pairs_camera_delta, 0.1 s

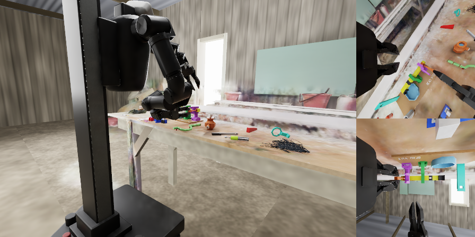R 75 -49 1232, 79 -11 61, 0 -98 -17, 12. L 134 -220 1318, 45 83 33, -87 32 38, 26. Camera 258, 0 -98 -18

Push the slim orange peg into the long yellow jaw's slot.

R: position x=+3 y=-1 z=+3 rotation rx=-0.1 ry=-0.1 rz=+0.0 grip=-12 | L: position x=+0 y=+0 z=+0 rotation rx=-0.1 ry=+0.0 rz=+0.0 grip=+1
